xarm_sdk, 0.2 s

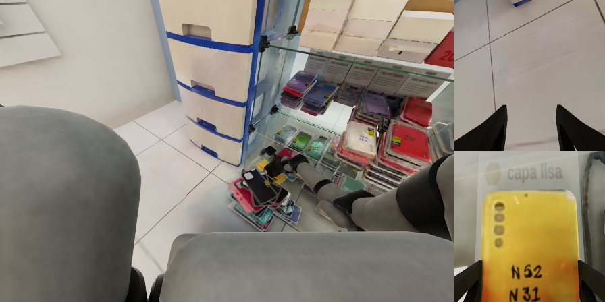R 598 -169 31, 44 34 -83, 61 -79 0, 71. L 370 518 333, 71 -31 -63, -67 -58 -46, 39. Base. Camera 66 60 727, 69 0 -72, 0 -100 0
right.set_servo_cartesian([598.2, -169.5, 31.3, 179.7, -33.7, 37.9])
right.set_gripper_position(668)
left.set_servo_cartesian([370.2, 518.3, 332.7, -144.1, -38.6, -73.2])
left.set_gripper_position(368)
base.move(0.0, 0.0, 0.0)

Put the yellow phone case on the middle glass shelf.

right.set_servo_cartesian([597.4, -163.2, 41.9, 181.0, -36.7, 37.4])
right.set_gripper_position(615)
left.set_servo_cartesian([370.3, 518.4, 332.6, -144.1, -38.6, -73.1])
left.set_gripper_position(378)
base.move(0.0, 0.0, 0.1)
